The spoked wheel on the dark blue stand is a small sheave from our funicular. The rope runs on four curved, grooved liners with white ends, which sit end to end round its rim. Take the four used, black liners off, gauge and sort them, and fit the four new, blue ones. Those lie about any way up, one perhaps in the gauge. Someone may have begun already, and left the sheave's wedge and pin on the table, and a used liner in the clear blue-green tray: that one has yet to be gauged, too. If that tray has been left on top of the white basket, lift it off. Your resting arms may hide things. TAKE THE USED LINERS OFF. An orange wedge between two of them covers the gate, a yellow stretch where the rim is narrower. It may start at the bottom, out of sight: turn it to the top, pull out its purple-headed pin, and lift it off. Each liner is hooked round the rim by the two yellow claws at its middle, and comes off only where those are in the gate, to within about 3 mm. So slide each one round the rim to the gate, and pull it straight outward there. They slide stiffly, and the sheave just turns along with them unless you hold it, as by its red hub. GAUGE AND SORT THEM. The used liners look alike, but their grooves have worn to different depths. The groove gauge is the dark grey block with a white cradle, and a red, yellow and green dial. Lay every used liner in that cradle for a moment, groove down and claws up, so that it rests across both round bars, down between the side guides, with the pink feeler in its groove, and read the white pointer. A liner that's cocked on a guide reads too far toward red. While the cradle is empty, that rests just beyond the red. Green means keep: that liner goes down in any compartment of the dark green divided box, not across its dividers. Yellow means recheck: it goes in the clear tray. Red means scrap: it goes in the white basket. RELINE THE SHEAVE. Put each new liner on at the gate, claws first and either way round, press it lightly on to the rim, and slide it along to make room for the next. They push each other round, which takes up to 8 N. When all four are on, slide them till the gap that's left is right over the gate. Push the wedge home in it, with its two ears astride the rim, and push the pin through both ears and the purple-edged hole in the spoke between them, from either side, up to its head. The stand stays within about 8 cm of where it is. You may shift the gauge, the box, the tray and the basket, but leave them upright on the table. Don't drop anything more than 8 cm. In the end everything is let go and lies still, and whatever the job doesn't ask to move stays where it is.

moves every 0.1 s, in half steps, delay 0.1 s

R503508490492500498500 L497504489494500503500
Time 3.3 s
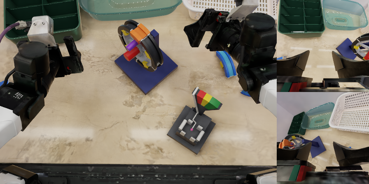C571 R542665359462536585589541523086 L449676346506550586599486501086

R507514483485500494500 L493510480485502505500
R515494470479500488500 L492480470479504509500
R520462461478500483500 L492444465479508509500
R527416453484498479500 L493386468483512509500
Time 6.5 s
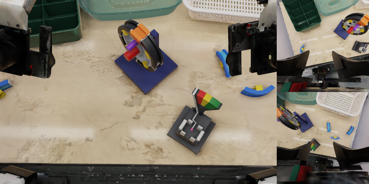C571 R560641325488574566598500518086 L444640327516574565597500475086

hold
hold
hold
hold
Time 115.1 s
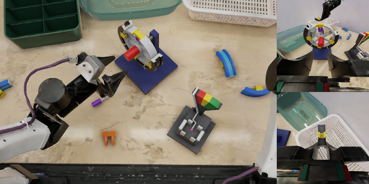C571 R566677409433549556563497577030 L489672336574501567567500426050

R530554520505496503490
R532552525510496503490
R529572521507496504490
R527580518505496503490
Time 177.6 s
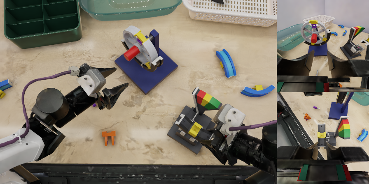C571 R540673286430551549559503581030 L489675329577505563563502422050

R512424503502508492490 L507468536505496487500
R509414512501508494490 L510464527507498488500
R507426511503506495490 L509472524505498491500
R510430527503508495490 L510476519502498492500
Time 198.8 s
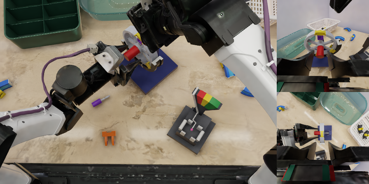C571 R507644342457575550575499566048 L498671344575500566566509425050

L507506504
L505508503
L505508503
L505508503
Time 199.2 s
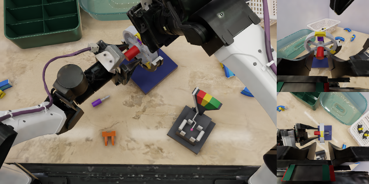C571 R507644342457575550575499566048 L499671344575500566566509425050

L503506502
L501504503
hold
hold
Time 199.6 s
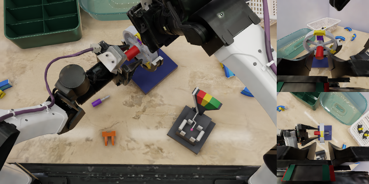C571 R507644342457575550575499566048 L499672344575501566566510425050

hold
L500496500
L500496500
L500496500
L500496500501502498460
L500496500501502498460
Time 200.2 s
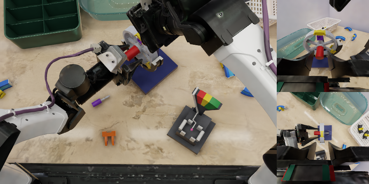C571 R507644342457575550575499566048 L499673344575501566566510426044

L500498500501502498471
L500498500501500498486
L500498500501500498486
L500498500501500498486
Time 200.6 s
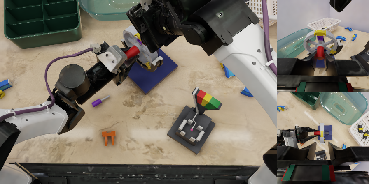C571 R507644342457575550575499566048 L499672344574501567566510426024

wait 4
L502498497490502490490
L503500495479504481490
L507498492467504469490
L511496488459506460490
L511494488436506440490
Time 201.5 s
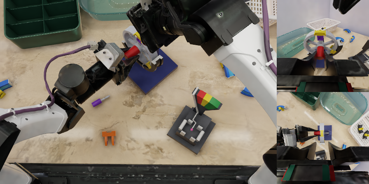C571 R507644342457575550575499566048 L499672344575501567567501425024

L509496489413506422490
L507490492415506423490
L508486491424508431490
L508486491419508425490
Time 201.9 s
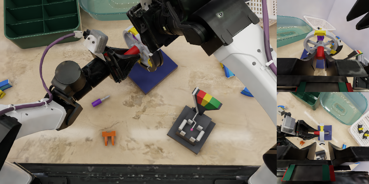C571 R507644342457575550575499566048 L499672344575500567561459432024

L507486492408508415490
R498498503502500501500 L507488492405508413490
R497496505 L507488492407508414490
R492502514504500505500 L502486497420506426490
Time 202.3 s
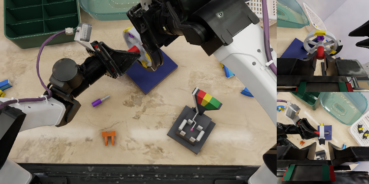C571 R507644342457575550575499566048 L500672344575500566538418457024

R486506520508500507500 L500484500433504436490
R484526521506500506500 L496492502442502448490
R486542520 L497496501452500456490
R489546515 L499500502461500464490
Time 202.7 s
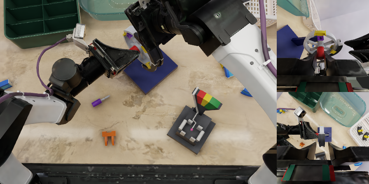C571 R506646344456573552575499566048 L500672344576500565512402486024

R491536511502500501500 L496500502471498474490
R493528508 L495502504479496484490
R495524504500500500500 L495502504485496489490
R498524503 L495504504489496491490
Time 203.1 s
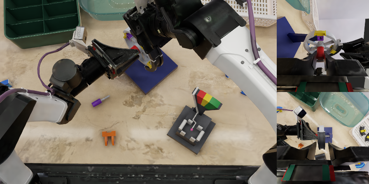C571 R505651345456574551575499566048 L500672344576500564501400498024

R499524502 L495504504490496494490
R499524502 L495504504491496495490
R501526498497500498500 L495504504493496496490
R501520498 L495504504495496497490
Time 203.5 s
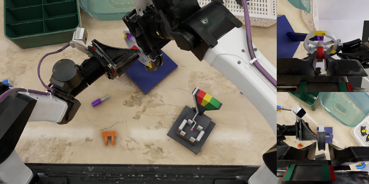C571 R505654345456574551575499566048 L500672344577500564499400500024

R501518498 L495504504495496497490
R500518500 L495504504495496497490
R501516498 L495504504495496497490
R501514498 L495504504497494498490
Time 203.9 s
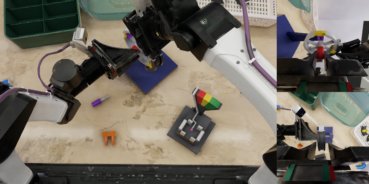C571 R505654345456574551575499566048 L500672344577500564498400501024

R501514498 L495504504497496498490
R501514498 L495504504497496498490
R501510498 L495504504497494498490
L495504504496494500490
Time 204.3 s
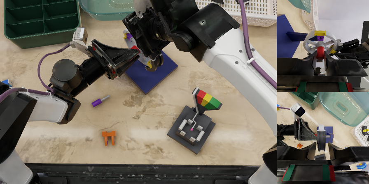C571 R505656345457575550575499566048 L500672344577499564498400501024

L495504504496494500490
L495504504496494500490
L495504504496494500490
L495504504496494500490
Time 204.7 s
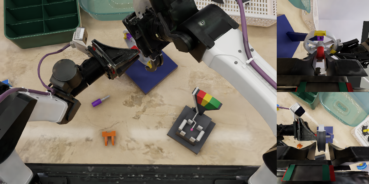C571 R505656345457575550576499566048 L500672344577499564498400501024

L495504504496496500490
R501498498500500500468 L495504504496496500490
R501498498500500500468 L495504504
R501498498500500500477 L495504504
R503498499501500498487 L496504502
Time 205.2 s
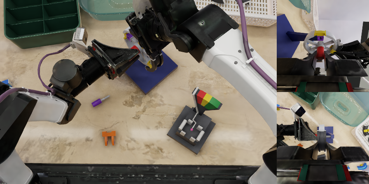C571 R504656345456575550575500566030 L500672344576500564498400502024

R503498499501500498487 L496504502
R503498499501500498487 L496504502
L496504502
L496504502
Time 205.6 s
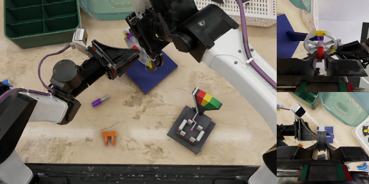C571 R504656345456575550575500566030 L500672344576500565497400503024

L496504502
L499504502
L500504500
hold
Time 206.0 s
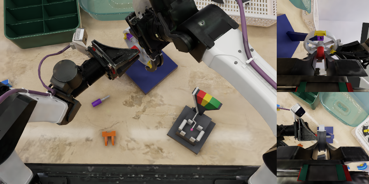C571 R504656345456575550575500566030 L500672344576500565497400503024

hold
L500504500
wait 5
L500506500506500506490
R501500498 L500510500509500512490
R502500501 L500510500526500527490
R502502501 L500510500540498539490
L500510500553498552490
L500510500561500558490
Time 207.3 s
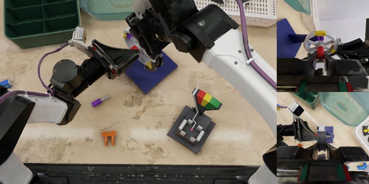C571 R504656345456575550575500566030 L500672344575500566506400493024

L498512503561500558490
L497514505558500556490
L497514505565500563490
L497512505573500570490
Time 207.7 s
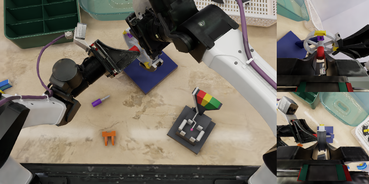C571 R505656345457575550575500566030 L500672344575500567529410468024

L497512505576500572490
L497512505575500571490
L494508506569500565490
L492504509563498559490
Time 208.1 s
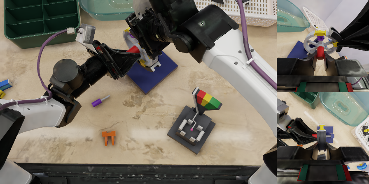C571 R505656345456575550575500566030 L499672344575500566549432445024

L493502508567498564490
L493502508575498571490
L493502508576498572490
L493502508576498569490
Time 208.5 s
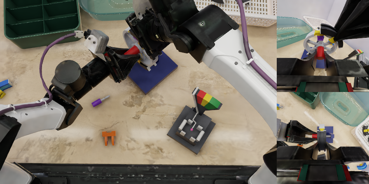C571 R505656345456575550575500566030 L499672344575501566563472428024

L494498506571498562490
L494492506565498556490
L498492503557498549490
L500494500551500543490
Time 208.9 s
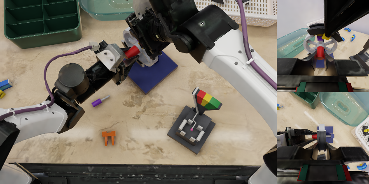C571 R505656345456575550575500566030 L499672344575501566566511425024

L501494498539500529490
L500496500527500518490
L501496498517502510490
L501496498513502505490
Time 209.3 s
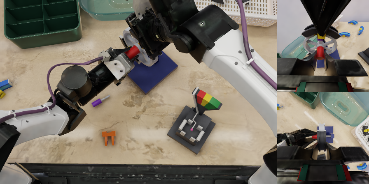C571 R505656345456575550575500566030 L499672345575502566563530428024

L504496498510502503490
L504496498508502502490
L504496498508502502490
L501496498507502500490
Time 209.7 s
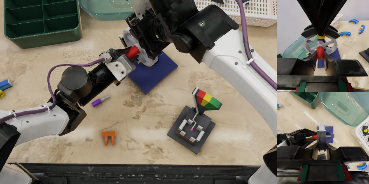C571 R505656345456575550575500566030 L499672345575502566562534429024

L501496498505502499490
L503496499
L504496498
L504496498
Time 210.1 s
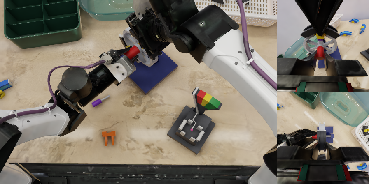C571 R505656345456575550575500566030 L499672345575501566562536430024

L504496498
L504496498
L504496498
L501496498500502500524
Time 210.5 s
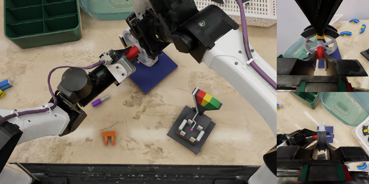C571 R505656345456575550575500566030 L499672345575501566562536430024

L500498500500500500524
L500498500500500500522
L501502498
L496504491
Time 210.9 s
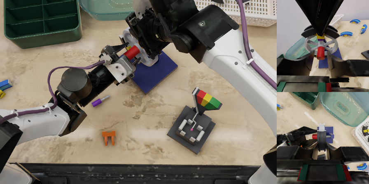C571 R504656345456574550575500566030 L499672345574500567563536431047

L489504482
L472506465
L455496453500506500500
R502502497 L449482452
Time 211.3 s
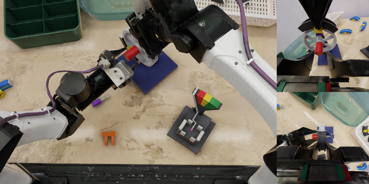C571 R504656345456574550575500566030 L497675343574503567562536430047

R503504495497500498490 L453472457505504496500
R507498492 L475476467504506498500
R509494489 L487488474501506498500
R513486485495500497490 L495496485498508499500
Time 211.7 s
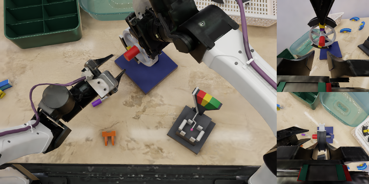C571 R504656345456574550575500566030 L488673337572500569564536433047

R517480478493500496490 L499504490497506501500
R520470477493500496490 L501502491497506501500
R518466480 L505498491497508501500
R517466482 L505498491497508501500
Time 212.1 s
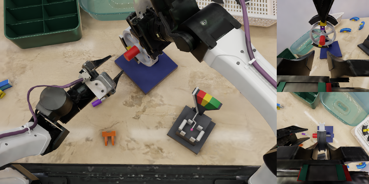C571 R505654344457575550575500566030 L487673336572500569565536433047

R514470483497500498490 L505498491497508501500
R514480483 L504500493497506501500
R512480486498500499490 L503504495
R510476490 L503508499
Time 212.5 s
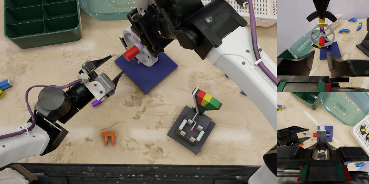C571 R506651343456575550575500566030 L487671335574499567563536431047

R509476492 L502506501
R509476492
R510484490
R510492490 L501496503
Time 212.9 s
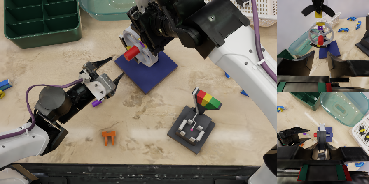C571 R505649343456574551575500566030 L487673335575501567562536430047

R510492490 L501496503
R510492490 L501494503
R509492492 L501494503
R506496494 L501496503
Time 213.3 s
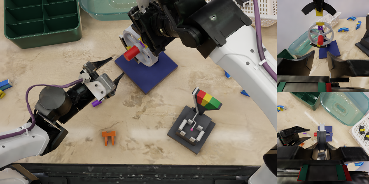C571 R506648343456575550575500566030 L487673335575502567562536430047

R505498496 L501496503
R502496497 L501496503
R500496500 L501496503
R498494499 L501496503
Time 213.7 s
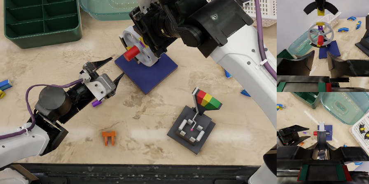C571 R507648342457576549575500566030 L487673335575502567562536430047

R498494499 L502496501
R498494499 L502496501
R498496499 L502496501
R498496499 L502496501
R498496499
R500496500
R500496500
R500496500
R503496495 L507506488494508499514
R507494492498500499490 L512514475487516499514
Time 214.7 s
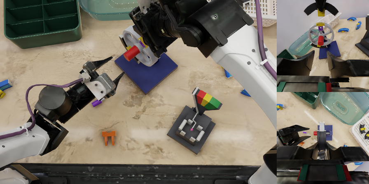C571 R507648342457576549575500566030 L487673335575501567562536430049

R508482491 L518502453480528495511
R509476489500500500490 L519490430473540491500
R499466490503498506490 L518464418473546487500
R490466490505494512490 L516454412472550484500
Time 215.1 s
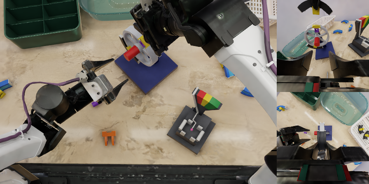C571 R507644341456574550575500566030 L489670330581501558556529422062

R489472491503494511490 L514474427475542490500
R482450478510490522490 L515476426473544491500
R478430466518486533490 L516472421471546490500
R480426447524482542490 L511458416472548488500
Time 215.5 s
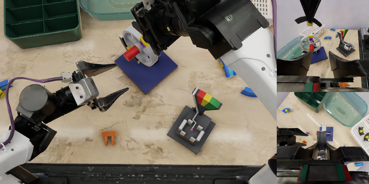C571 R506639339450570550573503569030 L491660320591496542542519411062

R483430437526480547490 L511444414474548485500
R482452455519484539490 L508462431478538490500
R479462460516484540490 L508468431475538490500
R475472463516484540490 L507466432475540490500
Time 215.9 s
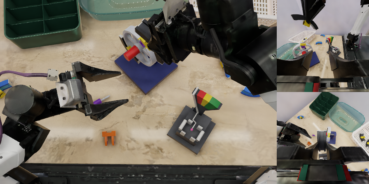C571 R508629329435555553567506574030 L493650311596489525526512404062

R477492468510486531490 L504468445480534491500
R482478459512486535490 L504452438485534489500
R480462458518484541490 L505444431486538488500
R482476464514486536490 L503452439488532489500
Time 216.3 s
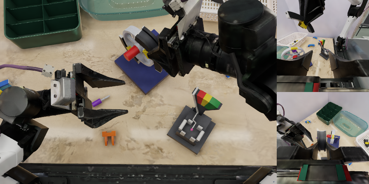C571 R508626322425541552560510579030 L494646304598486510510502401062

R485476454515484539490 L504446433487536486500
R482470451517482542490 L504446429485540487500
R483484462511486532490 L506458439485534489500
R485478454514484536490 L507464444486532492500
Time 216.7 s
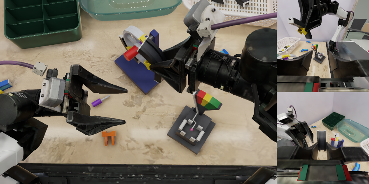C571 R509622313415520549552513585030 L494636295597477494493496400062

R483470449518482541490 L509474448485530494500
R485482434520478546490 L511484460488524497500
R489478427520478549490 L511494474488516500500
R492468426525478553490 L505500484492508502500
